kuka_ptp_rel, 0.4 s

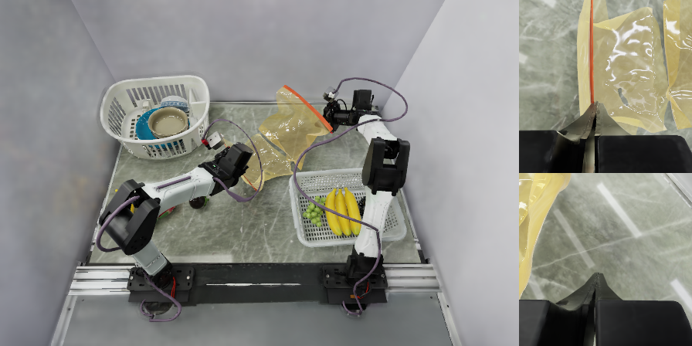R joints -6 133 106 -21 -53 -40, 565 -238 109, 48 76 -44, 84 -54 -3, 0. L joints -42 95 61 -14 -34 -67, 359 70 125, 79 4 -62, 40 -79 46, 2. Camera -174 12 962, 51 -2 -86, -1 -100 1

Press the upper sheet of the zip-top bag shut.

R: PTP_REL {A1 6.71, A2 -6.82, A3 1.52, A4 -8.94, A5 7.60, A6 2.42}
L: PTP_REL {A1 -0.19, A2 -0.22, A3 -0.01, A4 -0.37, A5 -0.45, A6 0.09}
L: GRIP(0.0)
